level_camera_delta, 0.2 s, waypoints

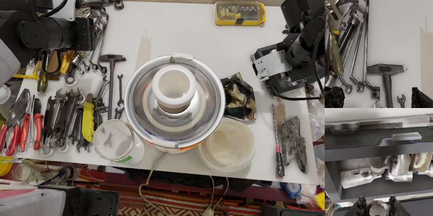R 325 517 289, 26 94 20, -26 -13 96, 22. L -213 414 340, 6 78 62, 100 0 -9, 56. Camera 600, -4 94 33, 100 4 0

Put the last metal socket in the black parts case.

R505499486493499498494 L500500500500500500501
